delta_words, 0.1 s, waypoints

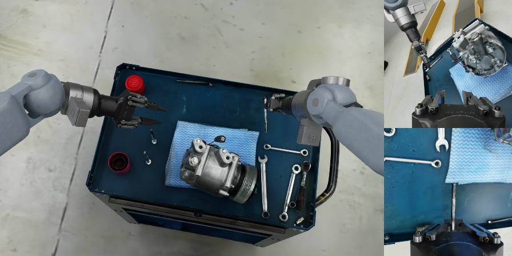R 206 1081 439, -31 88 36, -94 -34 3, 7. L -79 1000 380, 84 54 3, -37 62 -70, 33. Camera 1160, 0 94 33, 100 0 0

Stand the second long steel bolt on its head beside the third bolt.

R left 22 up 13 away 4 tipaway 0 close 7 L right 22 up 4 away 3 tipaway 8 cw 3 tipleft 2 open 1
